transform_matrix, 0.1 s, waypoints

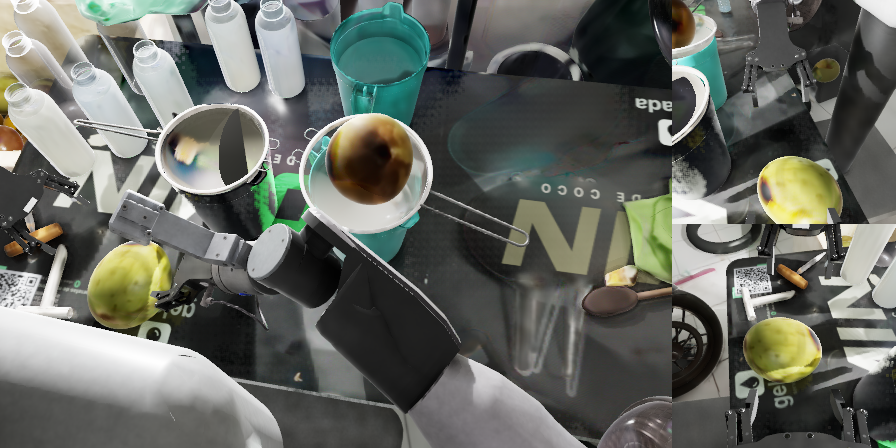R 247 111 171, 8 73 -67, 99 -11 0, 70. L 277 284 173, -15 -74 -65, -98 21 -1, 70. Camera 46 -194 864, 40 15 -90, 23 -97 -6
right matrix: 0.078 0.993 0.083 0.247 0.670 -0.114 0.733 0.111 0.738 -0.002 -0.675 0.171; gripper: 0.070
left matrix: -0.142 -0.978 -0.151 0.277 -0.639 0.207 -0.741 0.284 0.756 -0.009 -0.654 0.173; gripper: 0.070

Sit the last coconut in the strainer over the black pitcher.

right matrix: 0.103 0.990 0.097 0.232 0.641 -0.141 0.754 0.134 0.760 -0.015 -0.649 0.149; gripper: 0.069
left matrix: -0.115 -0.983 -0.143 0.253 -0.635 0.184 -0.751 0.293 0.764 0.005 -0.645 0.154
